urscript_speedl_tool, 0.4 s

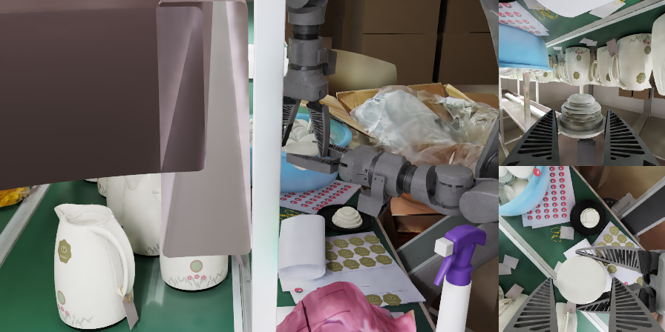R 116 474 1268, 0 100 -1, 77 -1 -64, 97. L 121 488 1272, -77 1 63, -63 0 -77, 87. Camera 714, 0 38 93, 100 0 0

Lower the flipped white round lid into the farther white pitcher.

speedl(in_tool([0.002, -0.001, 0.008, 0.00, 0.00, 0.00]), a=5) # right
rq_move(51) # right
speedl(in_tool([0.001, -0.002, -0.001, 0.00, 0.00, -0.01]), a=5) # left
rq_move(140) # left
